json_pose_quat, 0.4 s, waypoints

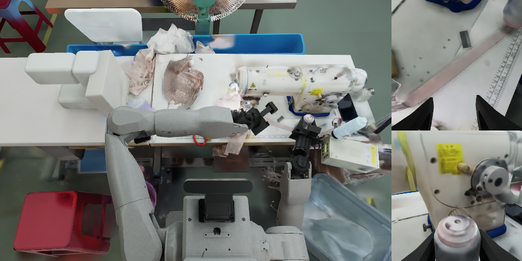R 479 -413 121, 93 -36 1, -36 -93 -2, 42. L 501 -234 75, 38 -58 -72, -87 -49 -6, 45. Camera 24 49 1002, 42 1 -91, 0 -100 -1
{"right": {"position": [0.479, -0.413, 0.121], "rotation": [0.122, 0.691, -0.133, 0.700], "gripper": 0.042}, "left": {"position": [0.501, -0.234, 0.075], "rotation": [0.162, 0.797, -0.476, 0.335], "gripper": 0.045}}

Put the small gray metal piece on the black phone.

{"right": {"position": [0.374, -0.384, 0.116], "rotation": [0.051, 0.698, -0.053, 0.712], "gripper": 0.027}, "left": {"position": [0.502, -0.286, 0.052], "rotation": [0.138, 0.811, -0.425, 0.379], "gripper": 0.039}}
